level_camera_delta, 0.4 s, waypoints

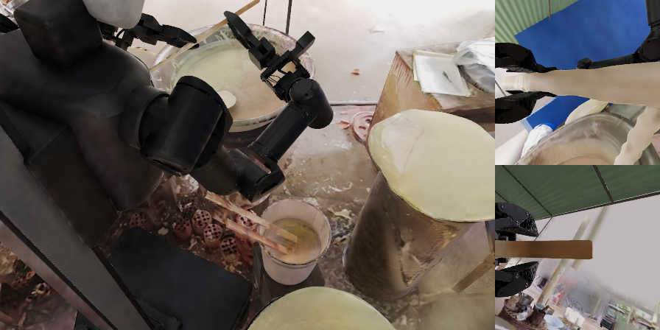R -51 574 948, -67 -37 65, 9 83 56, 41. L -145 618 900, 95 10 -30, 9 83 55, 28. Camera 1741, 0 79 61, 100 0 0

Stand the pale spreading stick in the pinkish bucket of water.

R500500500500500500459 L500500500500500500472
